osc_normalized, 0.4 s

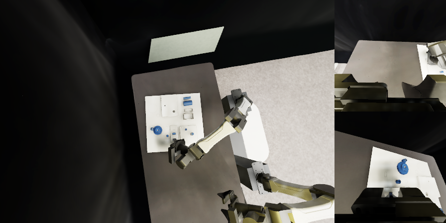R 491 -87 35, 59 -41 -69, -14 -90 42, 7. L 332 244 223, 74 -2 -67, -1 -100 2, 73. Camera 520 -124 1058, -2 -16 -99, -98 20 -1

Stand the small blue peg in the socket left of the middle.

[-0.029, -0.054, 0.000, 0.299, -0.078, 0.016, 1.00, 0.000, 0.000, 0.000, 0.000, 0.000, 0.000, -0.97]
